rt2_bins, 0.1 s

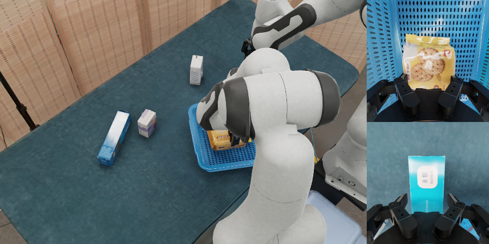R 466 -306 112, 0 0 -100, -100 -7 0, 82. L 349 -39 42, 0 0 -100, -83 56 0, 72. Camera -54 565 1174, 41 -38 -83, -68 -73 0

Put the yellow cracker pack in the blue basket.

0 128 127 128 128 129 128 108 128 128 127 128 129 128 0
